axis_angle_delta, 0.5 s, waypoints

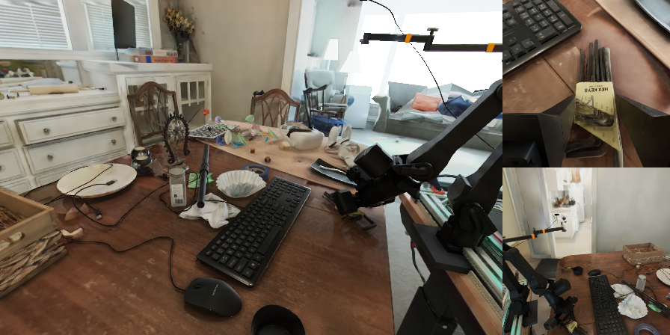R 221 -127 26, 39 -51 -77, -79 -61 0, 44. Camera 381 535 411, 19 -89 -42, -97 -23 6

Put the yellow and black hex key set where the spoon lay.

position: 0.1 0.0 -1.2; rotation: -0.61 -0.78 0.16 0.6; gripper: 0.0
